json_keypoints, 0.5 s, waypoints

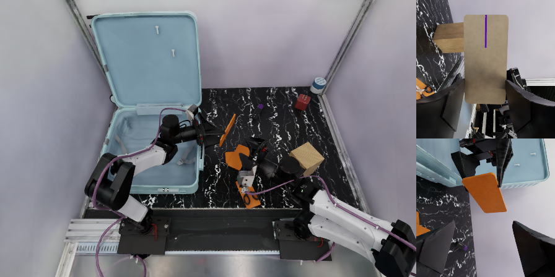R 228 -72 252, 57 82 -6, 25 -10 96, 86. L 286 11 245, 30 -95 -5, -9 -8 99, 62. Camera -197 10 958, 55 5 -83, 4 -100 -4
{"right": {"points": [160.2, -170.9, 259.9, 214.9, -67.0, 201.2, 241.4, -77.5, 303.6]}, "left": {"points": [249.4, 125.4, 251.4, 282.1, 7.9, 285.9, 289.6, 14.5, 205.0]}}

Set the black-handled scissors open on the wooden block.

{"right": {"points": [113.2, -164.9, 258.8, 182.8, -83.6, 195.1, 220.6, -103.0, 246.4]}, "left": {"points": [265.5, 153.0, 267.8, 280.8, 32.7, 257.8, 295.1, 44.3, 221.8]}}
